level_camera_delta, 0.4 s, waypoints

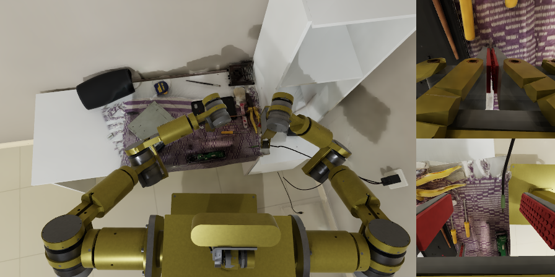R 230 1116 371, 0 100 1, 2 1 -100, 78. L 23 1224 445, 1 100 8, -6 8 -99, 2. Camera 1241, 1 95 30, 100 -1 0

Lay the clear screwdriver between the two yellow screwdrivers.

R500500500500500500501 L501483498498490500498
